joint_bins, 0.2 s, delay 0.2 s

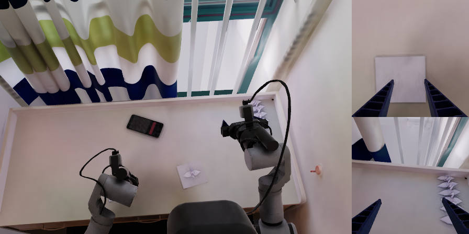R joints -27 -12 -8 -115 -14 81 -91, 535 -227 192, 80 11 -59, 13 -99 1, 103. L joints -14 24 -13 -121 13 101 57, 361 228 46, 37 6 -93, 13 -99 -2, 55. Camera 41 34 1228, 45 -2 -89, -7 -100 -1

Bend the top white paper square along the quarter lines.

128 128 128 128 128 128 128 255 130 127 124 129 125 125 126 132
